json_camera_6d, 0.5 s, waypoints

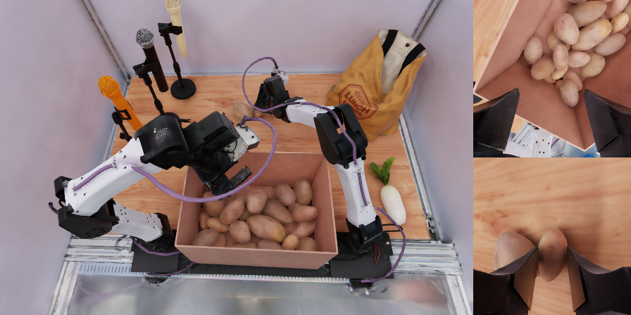R 98 -207 1144, -22 -36 91, 94 18 30, 41. L -41 49 725, 42 21 88, 53 73 -43, 91. Camera 947, -5 -48 -88
{"right": {"position": [0.098, -0.207, 1.144], "rotation": [0.267, -0.916, -0.300, 0.939, 0.177, 0.297], "gripper": 0.041}, "left": {"position": [-0.041, 0.049, 0.725], "rotation": [0.735, -0.650, -0.194, 0.532, 0.730, -0.429], "gripper": 0.091}}

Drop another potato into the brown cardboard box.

{"right": {"position": [0.099, -0.199, 0.978], "rotation": [0.139, -0.936, -0.323, 0.945, 0.028, 0.327], "gripper": 0.000}, "left": {"position": [-0.052, -0.067, 0.749], "rotation": [0.553, -0.791, -0.261, 0.684, 0.610, -0.401], "gripper": 0.091}}
